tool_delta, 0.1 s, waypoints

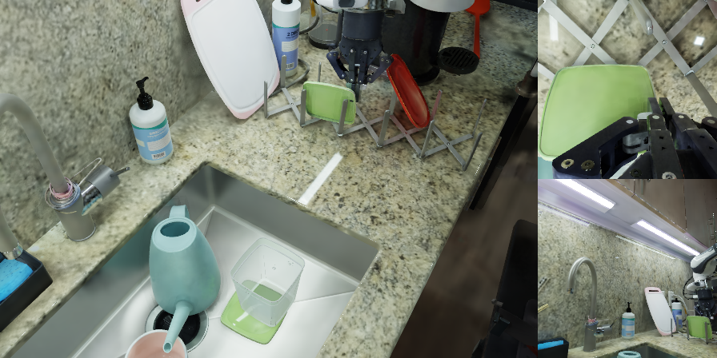R 173 616 776, -1 93 -35, 92 -13 -37, 6. Camera 871, 0 74 67, 100 0 0

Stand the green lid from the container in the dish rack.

R502498508501500500517
